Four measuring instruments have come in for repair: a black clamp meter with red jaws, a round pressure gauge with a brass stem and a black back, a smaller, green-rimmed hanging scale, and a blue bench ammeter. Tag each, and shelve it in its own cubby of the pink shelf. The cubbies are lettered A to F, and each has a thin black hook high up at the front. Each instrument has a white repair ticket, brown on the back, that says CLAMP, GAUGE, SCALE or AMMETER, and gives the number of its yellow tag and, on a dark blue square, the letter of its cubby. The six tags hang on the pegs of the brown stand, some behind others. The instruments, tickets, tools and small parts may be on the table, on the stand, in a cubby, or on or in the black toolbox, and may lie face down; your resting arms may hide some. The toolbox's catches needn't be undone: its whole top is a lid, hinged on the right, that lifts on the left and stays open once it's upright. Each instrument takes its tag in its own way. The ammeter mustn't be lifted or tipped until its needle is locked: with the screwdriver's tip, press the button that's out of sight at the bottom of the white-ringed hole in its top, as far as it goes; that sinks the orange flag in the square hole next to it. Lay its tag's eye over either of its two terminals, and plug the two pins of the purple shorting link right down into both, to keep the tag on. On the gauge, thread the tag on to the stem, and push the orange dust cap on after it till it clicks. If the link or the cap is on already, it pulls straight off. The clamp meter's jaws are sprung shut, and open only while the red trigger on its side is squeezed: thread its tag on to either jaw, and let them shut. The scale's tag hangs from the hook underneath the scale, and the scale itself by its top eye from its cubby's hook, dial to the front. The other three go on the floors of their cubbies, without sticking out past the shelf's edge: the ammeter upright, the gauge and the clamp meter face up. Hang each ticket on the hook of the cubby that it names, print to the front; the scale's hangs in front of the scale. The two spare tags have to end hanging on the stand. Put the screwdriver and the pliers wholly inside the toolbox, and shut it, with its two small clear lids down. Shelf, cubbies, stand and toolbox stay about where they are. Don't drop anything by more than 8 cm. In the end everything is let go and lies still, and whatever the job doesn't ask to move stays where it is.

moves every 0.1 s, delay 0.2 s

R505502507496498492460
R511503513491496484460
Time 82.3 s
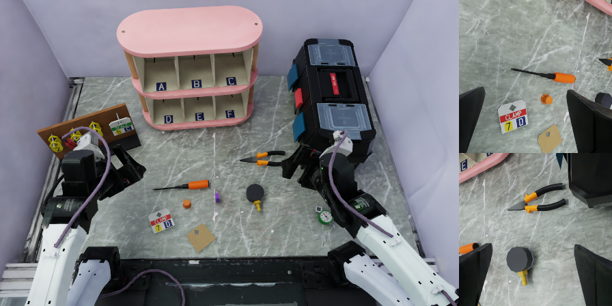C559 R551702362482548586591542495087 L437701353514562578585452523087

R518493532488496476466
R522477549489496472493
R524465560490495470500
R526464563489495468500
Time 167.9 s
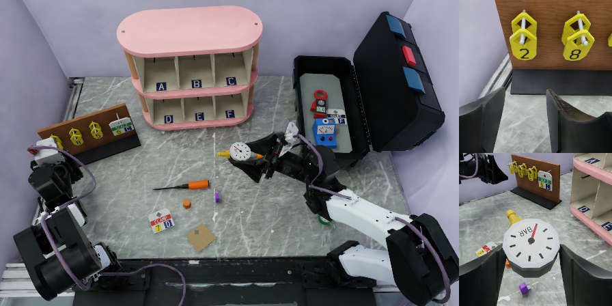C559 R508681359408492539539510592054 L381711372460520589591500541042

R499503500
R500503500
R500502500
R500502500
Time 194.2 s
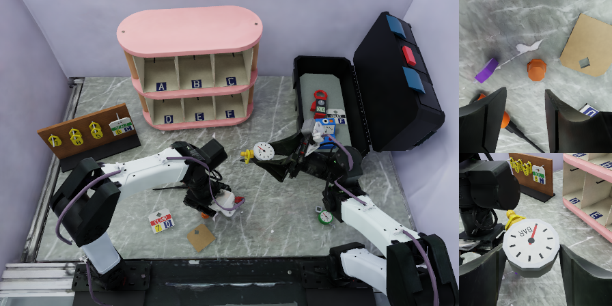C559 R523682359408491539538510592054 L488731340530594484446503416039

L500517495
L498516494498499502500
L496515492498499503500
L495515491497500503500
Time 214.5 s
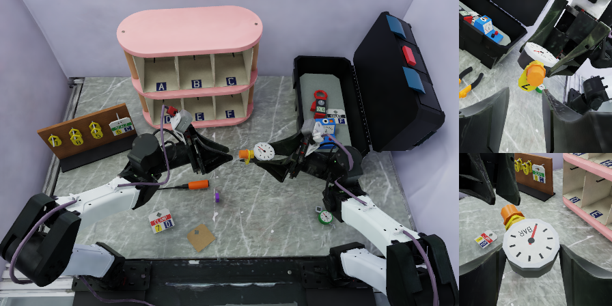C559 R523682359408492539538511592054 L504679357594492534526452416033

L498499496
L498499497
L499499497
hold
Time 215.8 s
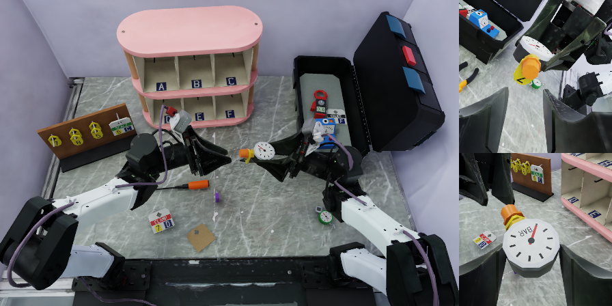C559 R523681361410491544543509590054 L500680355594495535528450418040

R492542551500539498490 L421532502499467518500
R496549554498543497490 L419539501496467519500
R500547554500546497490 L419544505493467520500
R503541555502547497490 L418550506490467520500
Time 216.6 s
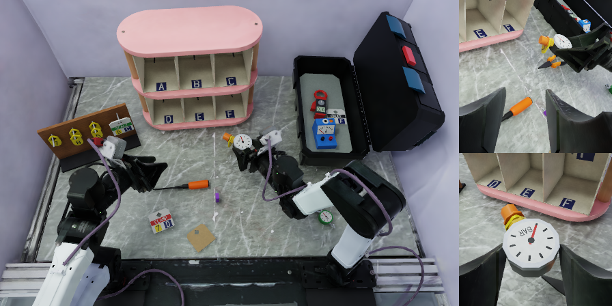C559 R511711389456502590590503544054 L453687356551509586583468454040

R500525537504528498490 L410523518499463518500
R498520528503519498490 L411524517498464517500
R501510514502511498490 L413523518498465516500
R502505505502505498490 L413519519499465516500
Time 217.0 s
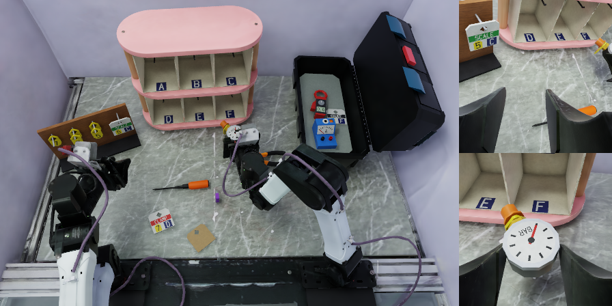C559 R508720403486500599599499514054 L423695361508517598598481495040

R502502499 L415514522501467516500
R500503497 L416507524503468518500
R500504497 L422500530506475517500
R499505497 L428495533509481516500
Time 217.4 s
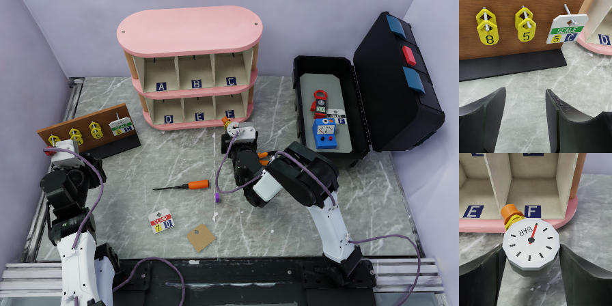C559 R509720404489498599599500511054 L400706367477526594596491526040

R499506497 L436494527508486512500
R499506497 L442487523507489511500
R500504498 L458474518509493511500
R500502499 L474472515508497510500
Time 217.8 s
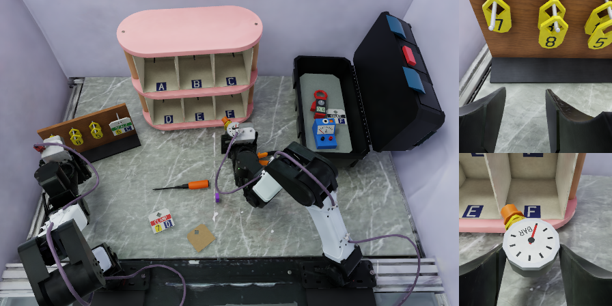C559 R509721404489498599599498511054 L385716372464530588592494540040

L487477509507499509500
L491482507505499507500
L492484507504499507500
R501501499 L492486506503499506500
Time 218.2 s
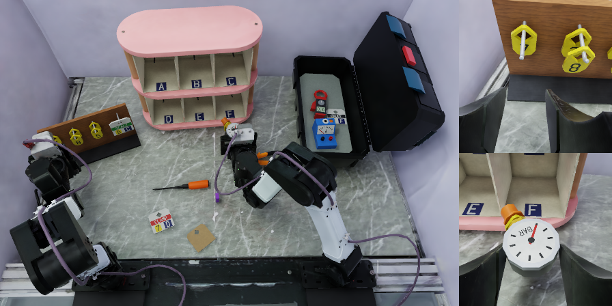C559 R509721404489498599599498511054 L380713374460525588591496542040

L493488505503499505500
L495492504502500503500
L498497501
hold
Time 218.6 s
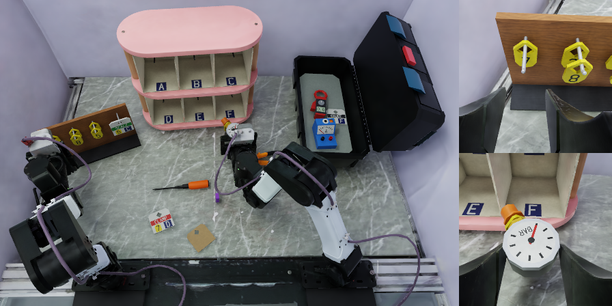C559 R509721404489498599599498511054 L379709376460520589591499541040

hold
hold
hold
hold
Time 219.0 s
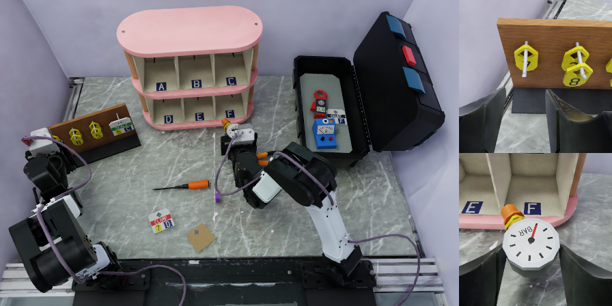C559 R509721404489499599599497511054 L378709376459520589591500541040

R498504509498501500490
R496508519497501498490
R496508531497502498490
R495508539497503498490
R500508544497505498490
R502508545497506498490
R500507544497505499490
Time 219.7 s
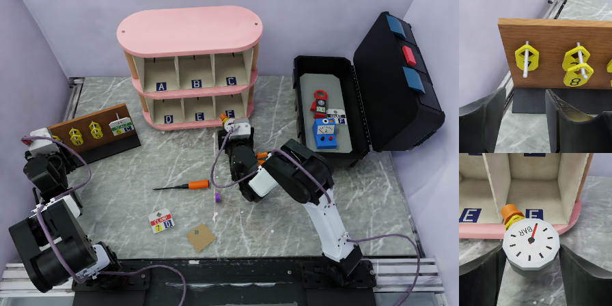C559 R508722412492499600600497508054 L378709376459520589591500541040

R501506544497505499490
R499503543499504500490
R498500539500502501490
R497501529
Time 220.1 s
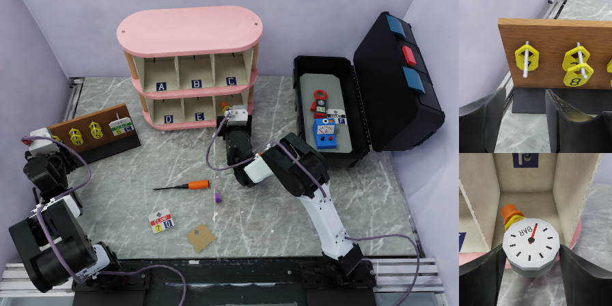C559 R507722426498498600600497502054 L378709376459520589591500541040

R494502523499497500490
R491503520499494500490
R491502518500494500490
R492504514500492500490
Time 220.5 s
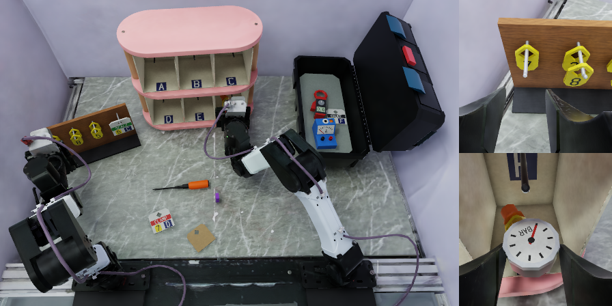C559 R506721431497498600600498503054 L378709376459520589591500541040

R492506510499491500490
R491506508500490501490
R491507507500490501490
R493507506500492501490
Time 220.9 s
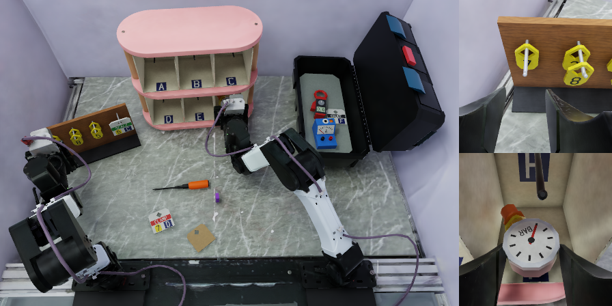C559 R503723432489498599599497511054 L378709376459520589591500541040

R496507506500494502490
R499507506500495502490
R500508505499496502490
R499508504499496502490
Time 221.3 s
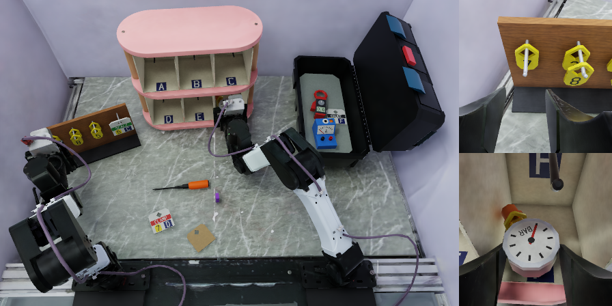C559 R502724433485498599599497515054 L378709376459520589591500541040

R499508503499497501490
R499508503499497501490
R499508503
R499508503498498501490
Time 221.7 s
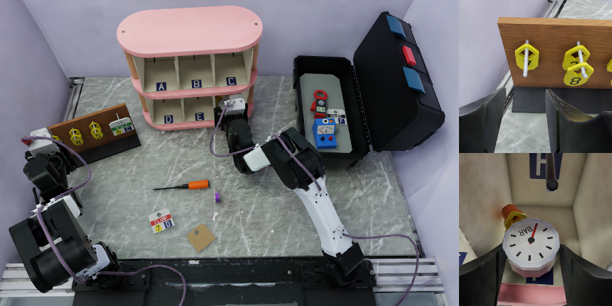C559 R502724433484497599599498516054 L378709376459520589591500541040

R499508503498498501490
R499507502
R499507502
R499507501
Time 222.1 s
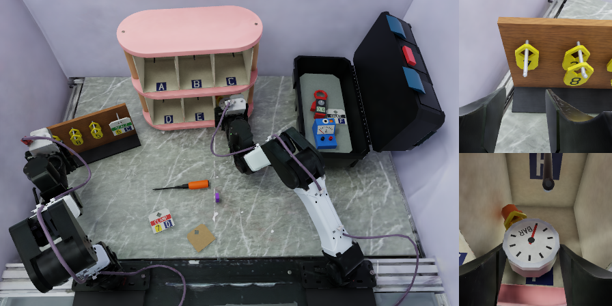C559 R502724434483497598599499517054 L378709376459520589591500541040

R499507501
R499507501
R499506500
R499506499
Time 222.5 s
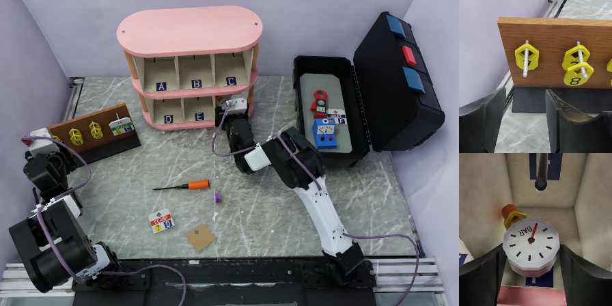C559 R502724434483497598598500517054 L378709376459520589591500541040

R499506499498499498490
R499506499498499498490
R499506499
R499506499
R499506499498499498514
R499506499498499498511
R499506499498499498511
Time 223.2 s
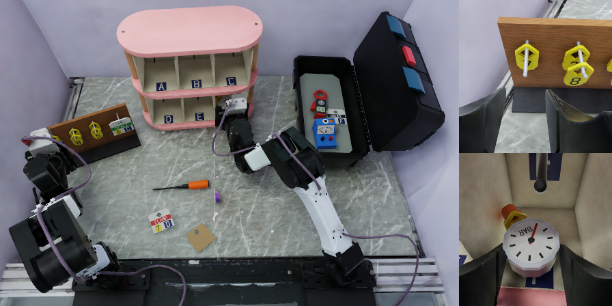C559 R502724434483497598598500517054 L378709376459520589591500541040

R500496500
R501486501505502503500
R501486501504502503500
R504480491506503504500
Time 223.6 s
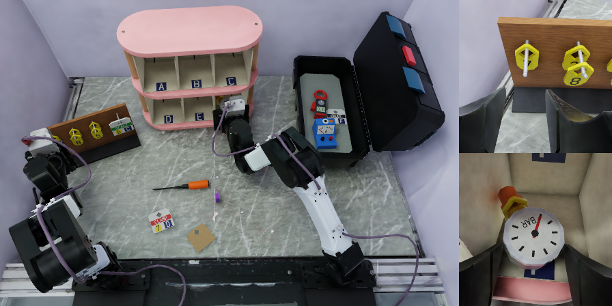C559 R502730434481503598598497519065 L378709376459520589591500541041

R508475481507504505500
R510474469507504505500
R509473463506504504500
R506473472505504504500
R506472476505504504500
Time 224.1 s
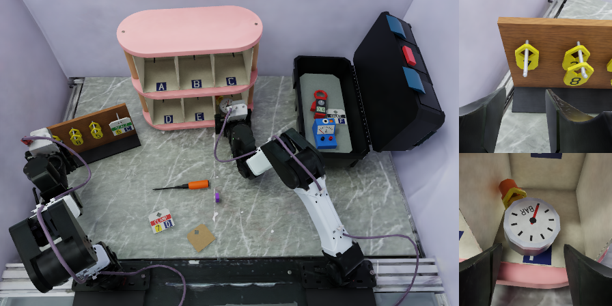C559 R504730425480502598598497520065 L378709376459520589591500541041

R507472479505504504500
R508470479506504505500
R506467483506504505500
R504468486506504505500
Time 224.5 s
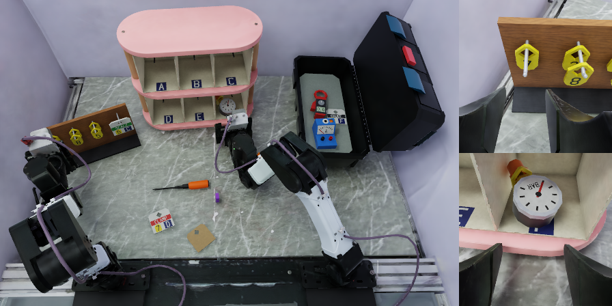C559 R504730419480504598598496520065 L378709376459520589591500541041

R504470488506504505500
R505472488506504505500
R504473488506503505500
R504474489505503504500
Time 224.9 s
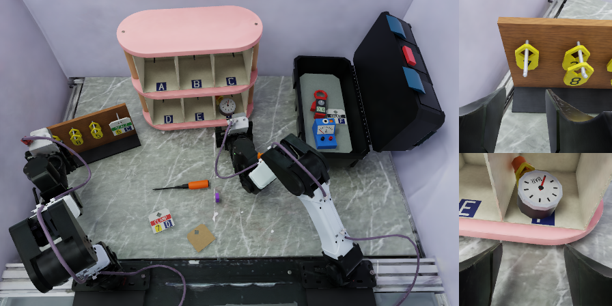C559 R504729416480504598598496521065 L378709376459520589591500541041

R504472490506503505500
R504470492506503505500
R504472494506503505500
R504473496506504505500
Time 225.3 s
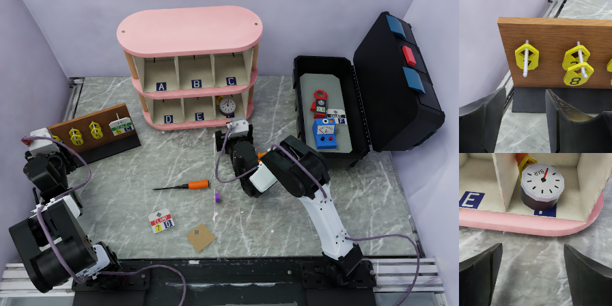C559 R504730413479505598598495521065 L378709376459520589591500541041

R504473498506504505500
R504473498506504505500
R504473498506504505500
R504473498506504505500
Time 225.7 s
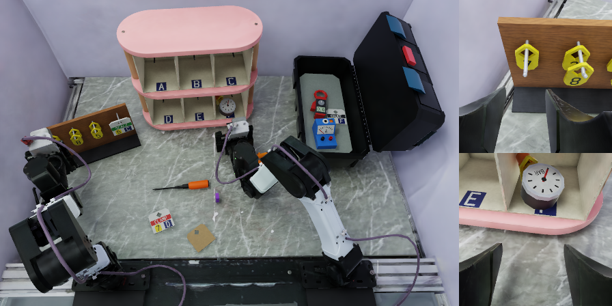C559 R504729412479505598598495521065 L378709376459520589591500541041

R503475499506503505500
R502482499504502503500
R502494500
R502503499
